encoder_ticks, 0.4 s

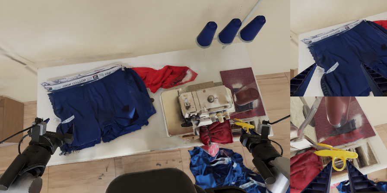R joints 59 -75 -10 -117 11 12 1, 205 -526 55, 66 -16 -73, -24 -97 0, 34. L joints 24 37 26 -143 55 60 96, 343 310 191, 78 -23 -59, -30 -95 -2, 103. Camera 189 -27 978, 26 -4 -96, -14 -99 0
2722,1200,1938,719,2178,2185,2065,34,2323,2474,2338,419,2675,2726,3144,103

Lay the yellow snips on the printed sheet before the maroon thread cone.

2657,1216,1949,826,2214,2065,2039,15,2323,2474,2338,419,2675,2726,3144,103
